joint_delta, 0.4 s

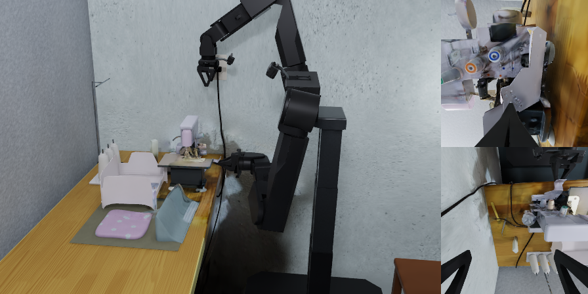R joints 17 172 2 -108 7 1 -54, 366 -241 366, 0 1 -100, 1 100 1, 99. L joints 12 -6 -75 107 -74 -16 -75, 306 -75 77, 100 -6 -5, -5 2 -100, 0. Camera 40 1715 805, 13 -93 -34, -99 -14 0

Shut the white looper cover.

L498535573490495470529500
